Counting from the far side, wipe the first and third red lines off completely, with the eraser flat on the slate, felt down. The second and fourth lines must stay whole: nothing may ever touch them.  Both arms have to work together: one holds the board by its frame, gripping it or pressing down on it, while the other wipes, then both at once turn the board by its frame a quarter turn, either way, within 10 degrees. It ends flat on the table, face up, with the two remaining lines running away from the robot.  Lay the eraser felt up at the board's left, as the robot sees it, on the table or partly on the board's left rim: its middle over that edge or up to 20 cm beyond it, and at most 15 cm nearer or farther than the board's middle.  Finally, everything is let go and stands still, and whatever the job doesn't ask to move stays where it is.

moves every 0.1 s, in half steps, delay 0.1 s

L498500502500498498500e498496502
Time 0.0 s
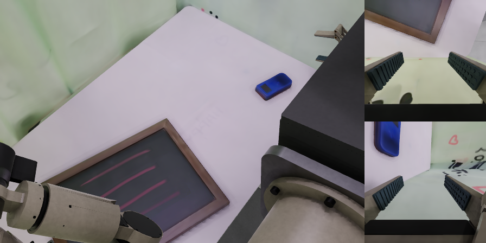C555 R595682444427536558472407522075e707627421 L437685284499600501578501437077e480649295

L498500511499490494500e495486509
L496498523498482488500e493472517
L493496534495476485500e490458524
L493494544493474483500e489448528
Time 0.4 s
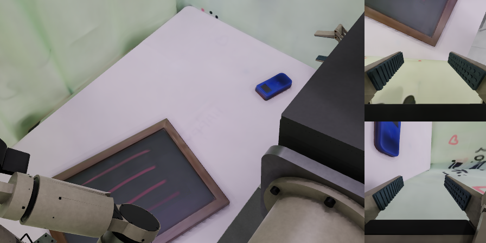C555 R595682444427536558472407522075e707627421 L437685288505600499584495446077e479645298

L495490554491476483500e491440530
L496486561489480486500e491434530
L497482565490484488500e494434525
L499478567488488492500e496436523
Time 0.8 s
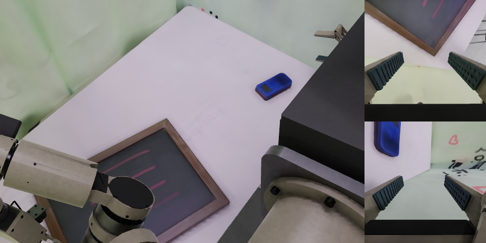C555 R595682444427536558472407522075e707627421 L435683299517598493591481463077e478633304

L499478567489494498500e499444518
L500478559492498501500e502452514
L502482546e502464510
L503488528498500500500e501478506
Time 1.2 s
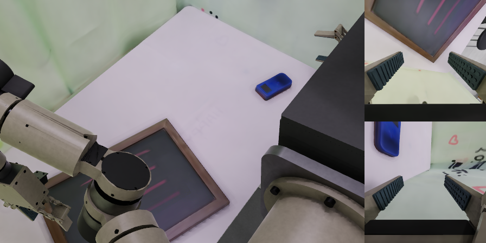C555 R595682444427536558472407522075e707627421 L435679312519597487592477468077e477622307

L502496510e500492502
hold
hold
hold
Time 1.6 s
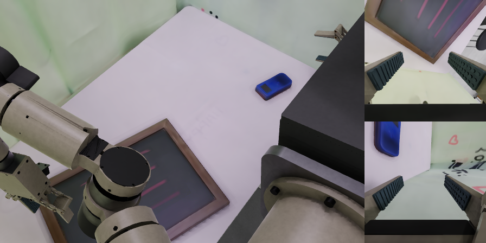C555 R595682444427536558472407522075e707627421 L436678315519597487592477469077e477619308

hold
L498500500500498500500e500498500
L496498499498492500500e498494500
L493498495496484501500e496490501
L491498493496478501500e494484499
L489498494494474501500e492478499
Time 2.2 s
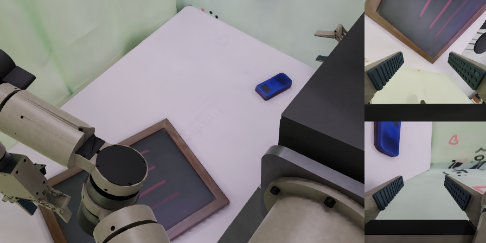C555 R595682444427536558472407522075e707627421 L434678314520597486595477477077e476617308

L487498494492470503500e490474500
L485498494492466503500e488472498
L483498497490464502500e483468497
L484498499490464504500e483464495
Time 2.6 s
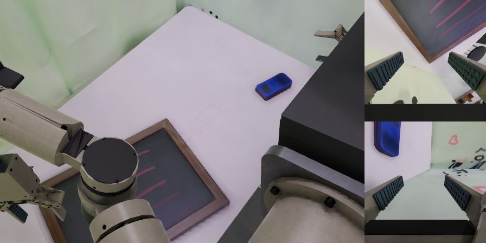C555 R595682444427536558472407522075e707627421 L431677312522597485598479503077e474612308

L482498503491464506500e487464496
L481498509491464506500e485464494
L480496515493466507500e485464492
L479496522493468509500e487466494
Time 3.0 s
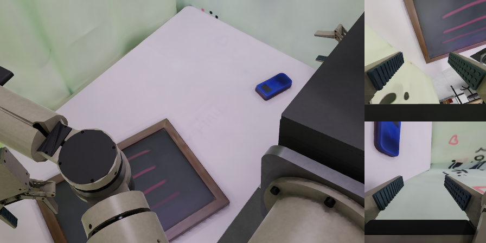C555 R595682444427536558472407522075e707627421 L427677313521596484594484531077e470604306

L479494530496470511500e487466494
L478492538498472512500e489468494
L479492542500472514500e491470493
L480490548504474513500e493470495
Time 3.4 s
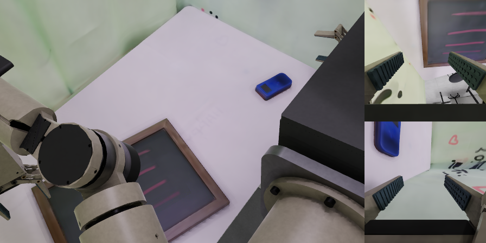C555 R595682444427536558472407522075e707627421 L422676319516598485585494553077e467597305

L480486552506478513500e491472493
L481484556506480513500e491476493
L483482556508482511500e491480493
L487482553510484510500e493482495
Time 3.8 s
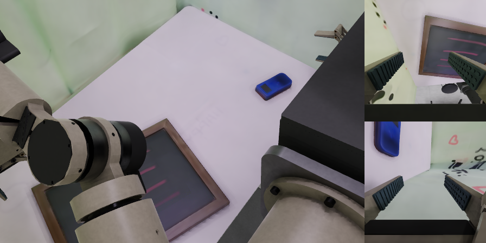C555 R595682444427536558472407522075e707627421 L418673330508599491574500567077e466592304

L490482546510486509500e497484496
L493484540507488507500e495488497
L493488530505492505500e495492497
L497492519505496503500e498496498
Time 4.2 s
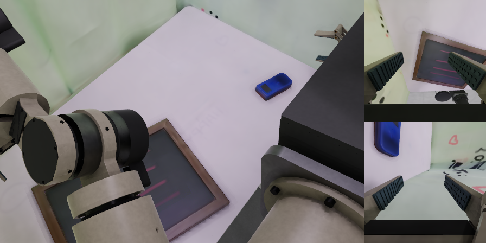C555 R595682444427536558472407522075e707627421 L415670339503600497567500574077e465589303

L499496508e500498500
hold
hold
hold
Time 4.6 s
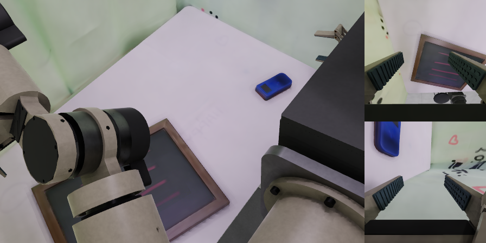C555 R595682444427536558472407522075e707627421 L415669341502600499566500575077e465589303

hold
L495508497e493504497
L481526485500496500500e487502494
L468552469498492502500e480498489
L466574457496494503500e477496486
L473588448496500501500e473496482
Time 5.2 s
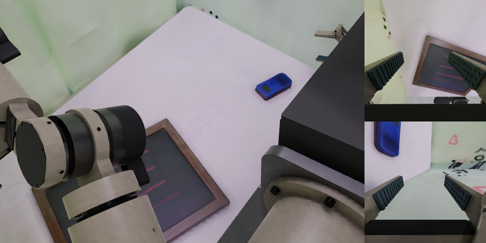C555 R595682444427536558472407522075e707627421 L410677336500600498564501577077e463588302

L489598447496508501500e473494482
L509600456496518501500e475492482
L530594473498526498500e475494482
L545582488502530498500e479496485
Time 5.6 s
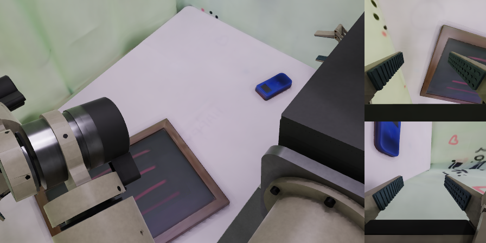C555 R595682444427536558472407522075e707627421 L409698326498600496571504570077e457587298

L551564502506530497500e484494487
L546544508506524497500e486496490
L532524509504516497500e493498493
L513508504502506498500e498498498
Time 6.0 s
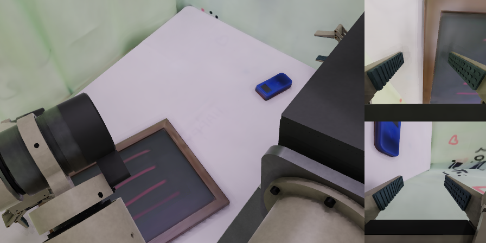C555 R595682444427536558472407522075e707627421 L418711326499600499583501555077e454587296

hold
hold
hold
hold
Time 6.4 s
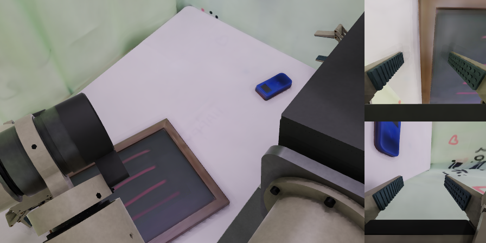C555 R595682444427536558472407522075e707627421 L419711327500600499584500554077e453587295

L500500500500500500460
L500500500500500500460
L500500500500500500460
L500500500500500500460
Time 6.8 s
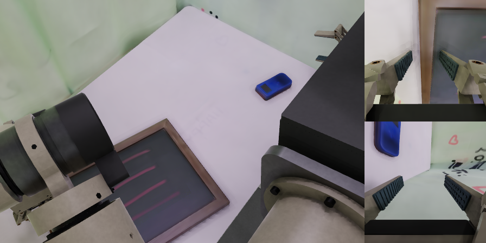C555 R595682444427536558472407522075e707627421 L419711327500600499584500554043e453587295

L500500500500500500465
L500500500500500500475
L500500500500500500476
L500496500500500500476
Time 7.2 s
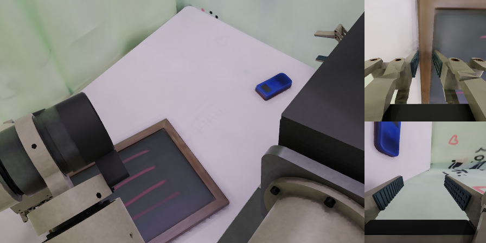C555 R595682444427536558472407522075e707627421 L419711327500600499584500554025e453586295

hold
hold
hold
R496502503496504503500e499508494
R490508510487512508500e496528478
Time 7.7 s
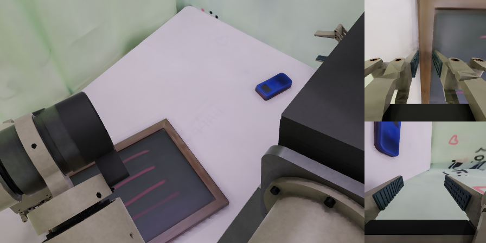C555 R595683444427536558472407523075e706628419 L419710327500600499584500554025e453586295

R477514518476524516500e489554457
R461516521466532526500e476580439
R440516514457534536500e458594430
R420510505448534543500e439604425
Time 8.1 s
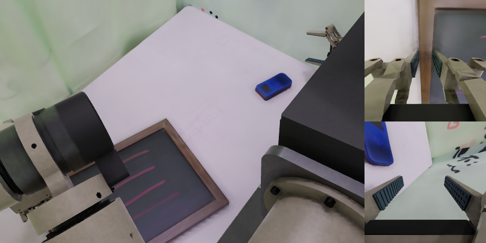C555 R588686448433539563492412546075e702641410 L419710327500600499584500554025e453586295

R397496491442530550500e420604424
R381480480440524555500e404598427
R373462471443516556500e396584436
R375446466448510555500e396566447
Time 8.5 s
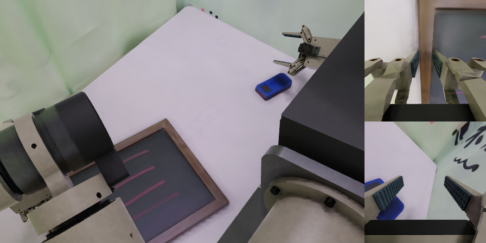C555 R565685445430541559532445577075e685662395 L419710327500600499584500554025e453586295

R389436468457504548500e405550455
R416442474468502536500e424532468
R451462484481500521500e455518483
R481484493493500509500e485506494
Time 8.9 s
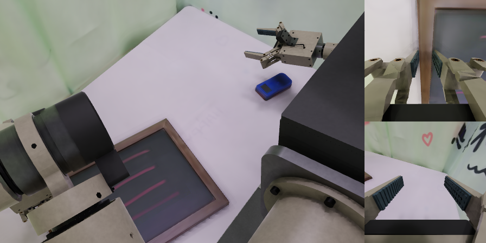C555 R545673438420533551547481586075e667671386 L419710327500600499584500554025e453586295

R498496500
hold
hold
hold
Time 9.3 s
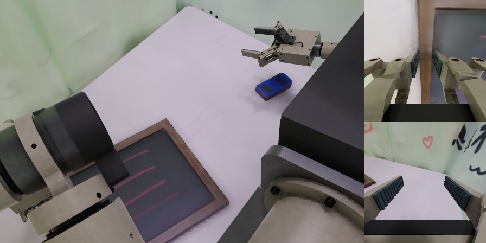C555 R544672438420532550547483586075e665672386 L419710327500600499584500554025e453586295

R498504500e497502505
R494516503493502497500e487508508
R487534508488502492500e472514515
R481546507486502490500e459518521
R477556506482504487500e450520529
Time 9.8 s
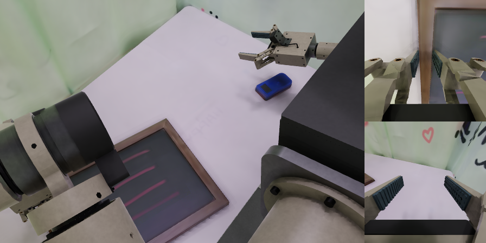C555 R542678439422539549548487587075e661674389 L419710327500600499584500554025e453586295

R472566501479504483500e435522535
R468568493478500479500e428520541
R469570485475498474500e418518544
R470564477477494471500e411512548
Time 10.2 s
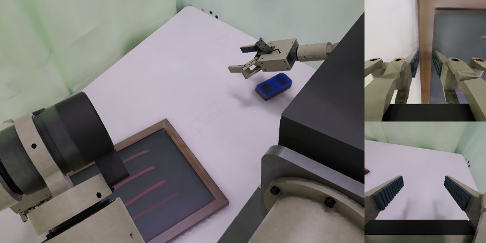C555 R536694438430558542548495587075e648678396 L419710327500600499584500554025e453586295

R473556472479492469500e409504552
R483548468480490465500e405496552
R492536465483486462500e405488552
R500522465488482464500e411482550
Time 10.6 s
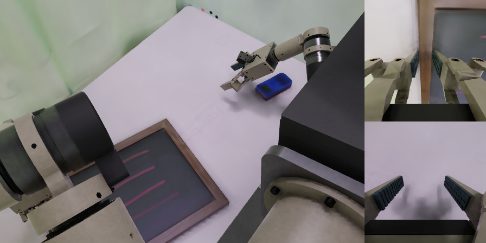C555 R533707431447581526541498591075e628679407 L419710327500600499584500554025e453586295

R509506472492480463500e415474547
R517496481494482463500e418470544
R522486488496482466500e427466539
R525478494499482470500e439466533
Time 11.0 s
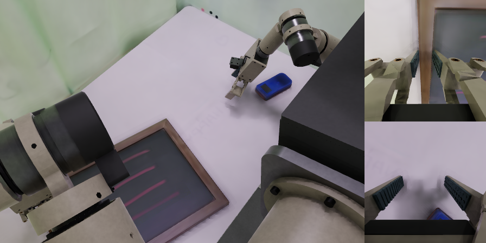C555 R537708425470594514527494596075e611673417 L419710327500600499584500554025e453586295

R526474498502484473500e448468527
R522476500502486477500e457472521
R517480503501490484500e470478515
R509486505501494492500e483488509
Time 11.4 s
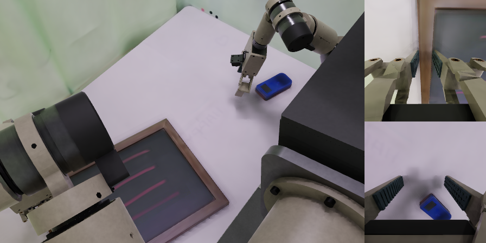C555 R542704424488599512515490598075e600667422 L419710327500600499584500554025e453586295

R502494502e494496503
hold
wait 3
R502502500502498498500e498498502
R511506496500490490500e493492509
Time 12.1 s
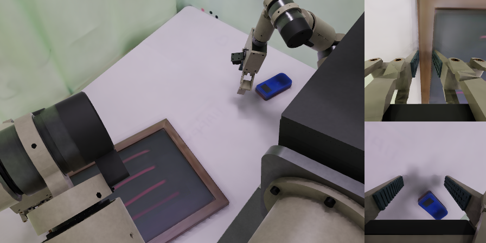C555 R543703425490599512512489599075e598666423 L419710327500600499584500554025e453586295

R523512494501482480500e487484518
R534514498501478469500e480476526
R547510504502476463500e477470530
R556504509501474459500e477468532
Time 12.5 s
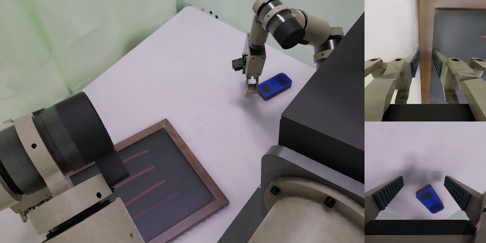C555 R550705424506599511497489599075e595662427 L419710327500600499584500554025e453586295

R562498516499476458500e477464534
R563490522497480458500e479464534
R559484525498484462500e481466530
R548480522499488468500e484470523
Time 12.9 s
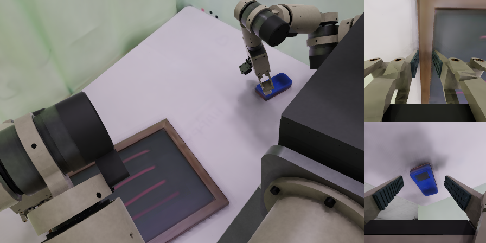C555 R563704427535593513477495597075e591655434 L419710327500600499584500554025e453586295

R537482516498492474500e487476516
R522488510500498486500e494484511
R507494505e499494504
hold
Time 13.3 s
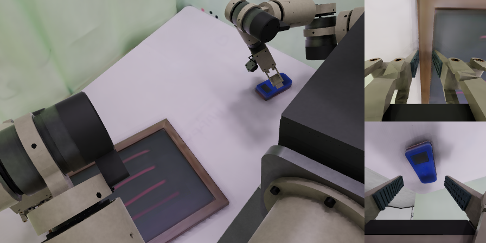C555 R570701429548587514472500596075e589651437 L419710327500600499584500554025e453586295

hold
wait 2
R506526501e510510500
R516570501500502500500e528526499
R520578501e530528499
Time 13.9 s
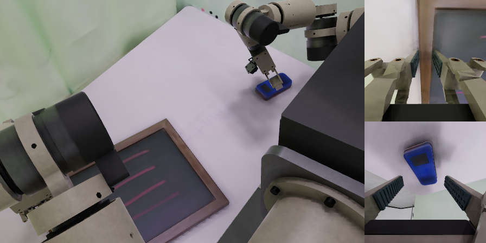C555 R570706429547587514473500596075e590652437 L419710327500600499584500554025e453586295

R512538500e514514500
R504506501
hold
hold
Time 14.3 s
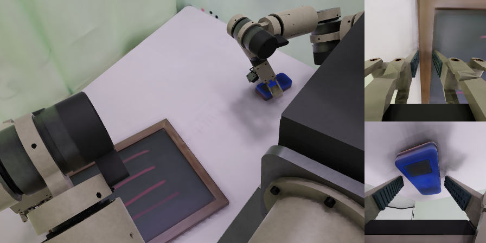C555 R572713429548587514473500596075e594655437 L419710327500600499584500554025e453586295

hold
R500500500500500500460
R500500500500500500460
R500500500500500500460
R500500500500500500460
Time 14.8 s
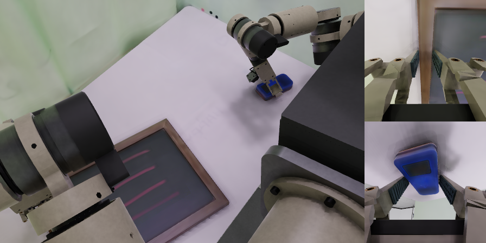C555 R572713430548587514473500596059e594655437 L419710327500600499584500554025e453586295

R500500500500500500460
R500500500500500500460
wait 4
R509496478e500506490
R525488433e501520469
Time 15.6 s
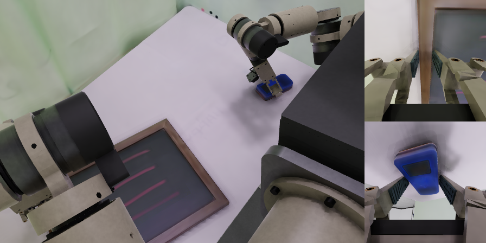C555 R573713429548587514473500596059e594655436 L419710327500600499584500554025e453586295

R535480407e502530453
R528482426e501524459
R511492468e501510482
R501498494
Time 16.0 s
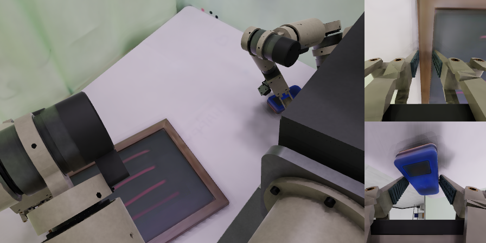C555 R578709414548587514473500596059e594660430 L419710327500600499584500554025e453586295

hold
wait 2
R500508500e504502499
R500520500e508506497
R502522500e508508497
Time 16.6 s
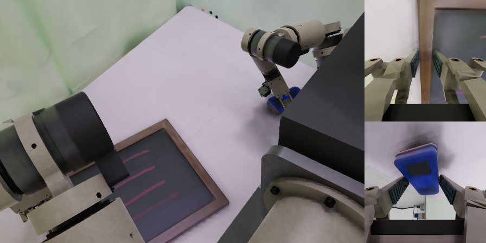C555 R578711414548587514473500596059e594660429 L419710327500600499584500554025e453586295

R502512500e506504499
hold
hold
hold
